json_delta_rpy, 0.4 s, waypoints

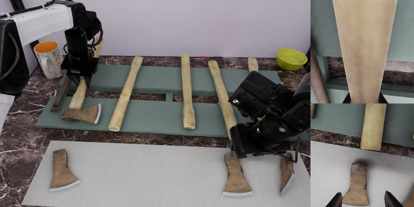R 212 -169 94, 33 8 -94, 16 -99 -2, 58. L 464 302 71, 4 12 -99, 1 -99 -12, 29. Camera -120 30 562, 71 4 -70, 5 -100 -1

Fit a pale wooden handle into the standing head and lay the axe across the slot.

{"right": {"grip": 0.62}, "left": {"position": {"x": -20.3, "y": 6.8, "z": -31.3}, "rotation": {"roll": 0.4, "pitch": 13.2, "yaw": -0.6}, "grip": 0.00}}
